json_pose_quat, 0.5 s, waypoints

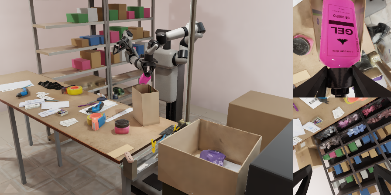R 278 -239 420, 78 2 -63, 27 89 38, 90. L 364 149 341, -4 -11 -99, -90 43 -1, 34. Camera 1629 1280 800, -70 -63 -34, -67 74 0
{"right": {"position": [0.278, -0.239, 0.420], "rotation": [0.418, 0.210, 0.877, 0.114], "gripper": 0.090}, "left": {"position": [0.364, 0.149, 0.341], "rotation": [0.046, 0.535, -0.843, 0.034], "gripper": 0.034}}

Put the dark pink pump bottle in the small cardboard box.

{"left": {"position": [0.355, 0.139, 0.172], "rotation": [0.074, 0.541, -0.837, 0.046], "gripper": 0.024}}
